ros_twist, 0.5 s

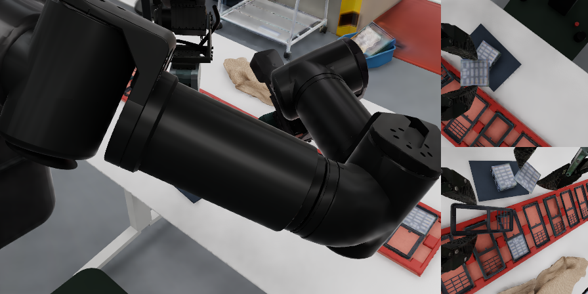R 426 -111 63, 13 49 -86, 94 -34 -5, 54. L 375 27 83, 0 1 -100, 78 63 1, 47. Camera -182 -559 763, 55 49 -67, 67 -75 0

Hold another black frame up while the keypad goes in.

right_twist: {linear: {x: -0.024, y: 0.083, z: -0.001}, angular: {x: 0.25, y: -0.03, z: 0.67}}
right_gripper: {position: 0.040}
left_twist: {linear: {x: 0.013, y: 0.011, z: 0.000}, angular: {x: 0.00, y: 0.01, z: -0.44}}
left_gripper: {position: 0.043}
